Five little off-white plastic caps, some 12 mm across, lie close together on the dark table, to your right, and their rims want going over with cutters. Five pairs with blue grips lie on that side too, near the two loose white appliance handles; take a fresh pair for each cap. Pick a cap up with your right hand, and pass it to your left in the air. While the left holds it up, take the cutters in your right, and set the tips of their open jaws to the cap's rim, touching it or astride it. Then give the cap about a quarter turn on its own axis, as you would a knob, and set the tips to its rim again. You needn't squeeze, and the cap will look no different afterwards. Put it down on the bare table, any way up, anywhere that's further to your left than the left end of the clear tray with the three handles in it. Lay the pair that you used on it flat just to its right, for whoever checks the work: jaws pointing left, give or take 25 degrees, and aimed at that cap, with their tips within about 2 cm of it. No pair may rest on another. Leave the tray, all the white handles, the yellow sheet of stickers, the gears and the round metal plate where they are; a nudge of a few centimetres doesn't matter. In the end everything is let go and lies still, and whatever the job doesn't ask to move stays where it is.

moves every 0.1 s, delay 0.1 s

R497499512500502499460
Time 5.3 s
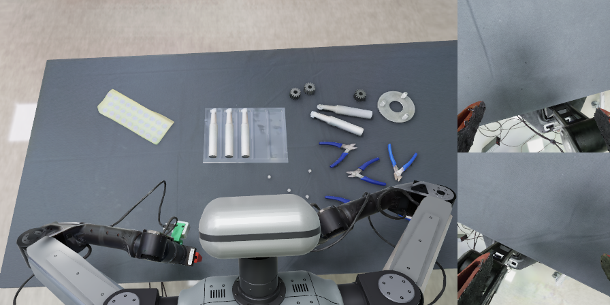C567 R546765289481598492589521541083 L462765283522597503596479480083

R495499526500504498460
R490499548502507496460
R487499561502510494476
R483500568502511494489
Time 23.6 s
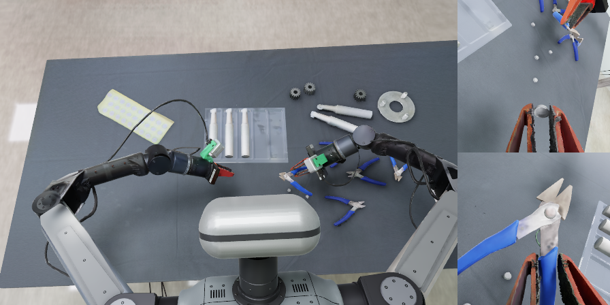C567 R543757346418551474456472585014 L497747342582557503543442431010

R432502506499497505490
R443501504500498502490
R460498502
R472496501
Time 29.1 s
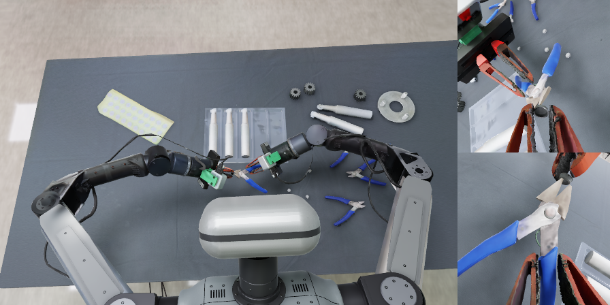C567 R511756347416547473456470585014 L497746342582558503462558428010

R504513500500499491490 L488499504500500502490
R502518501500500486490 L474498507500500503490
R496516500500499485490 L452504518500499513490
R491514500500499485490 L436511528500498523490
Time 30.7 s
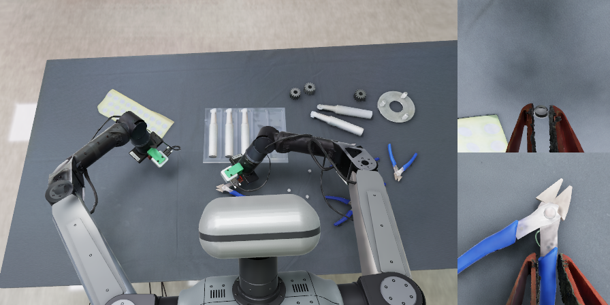C567 R499782346457586473446499584014 L426779371500600500432500427010

R502509501 L498515503
R502507501 L499510501
R502504501 L501505501
R503503501 L500502501
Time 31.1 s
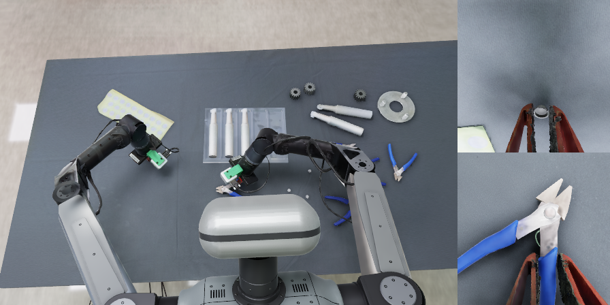C567 R498784346457586473446500584014 L424785371500600500432500427010

R503503501
R503503501
R503502501
R502502501
hold
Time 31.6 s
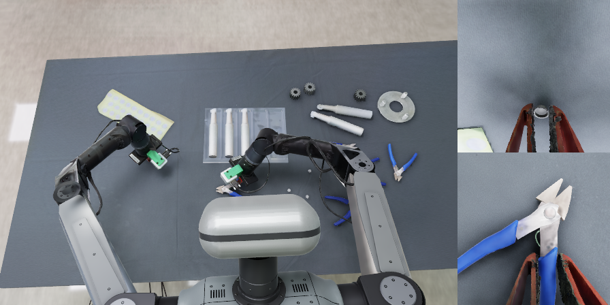C567 R499784346457586473445499584014 L424785371500600500432500426010

hold
hold
hold
R500500500500500500519 L500500501500500500522
R500500500500500500519 L500500501500500500522
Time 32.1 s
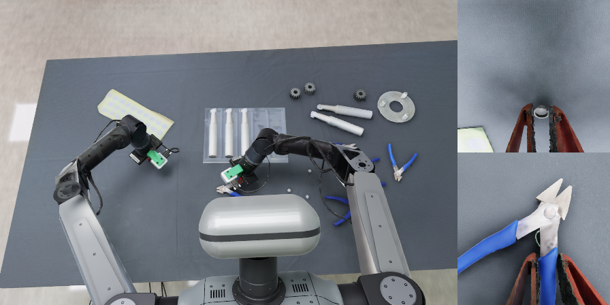C567 R499784346458586473445499584014 L424785371500600500432500426010

R500500500500500500514 L501499500500500500516
hold
hold
hold
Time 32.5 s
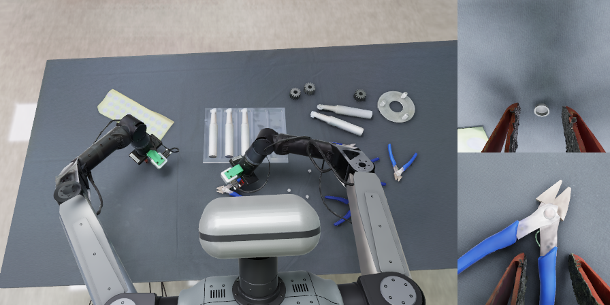C567 R499784346458586473445499584031 L424785372500600500432500426030

hold
R503489500 L506489496
R506479500 L513478493
R521467501 L533472485500498499500
R535462503 L548472476500495498500
R549465505 L557480470499497498500
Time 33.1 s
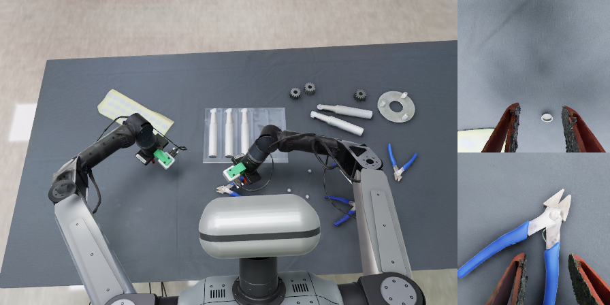C567 R500778345457586472445499583031 L431779369500600500435500424030

R555471505 L560486469499497498500
R558476504 L563490470499497498500
R559479503 L565493469499498498500
R559482503 L566496469498498498500
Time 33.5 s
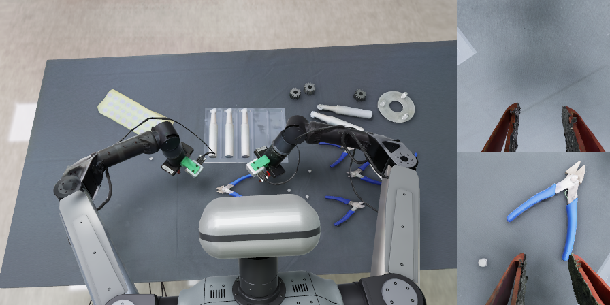C567 R521766346457586472445499583031 L458772356504600498443501418030

R559483502 L566499467498497497500
R560485502 L567503466498497498500
R560486501 L566506465498498498500
R551489501 L557508471498499498500
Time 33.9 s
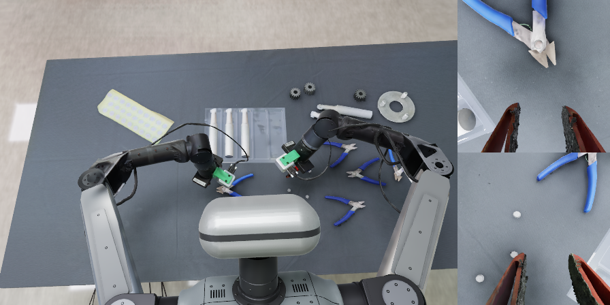C567 R542760348457586473444499583031 L483772345507600497450501413030

R542491500 L546510475498499498500
R529494500 L529511484
R520496500 L517513490
R511497499 L506509496
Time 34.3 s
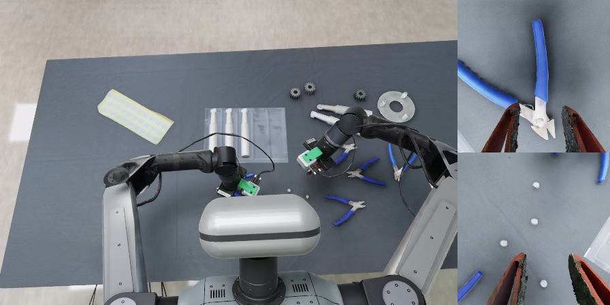C567 R556757348457586473445499584031 L499775337510599495451501413030

R505498499 L501504498
R501499499
hold
hold
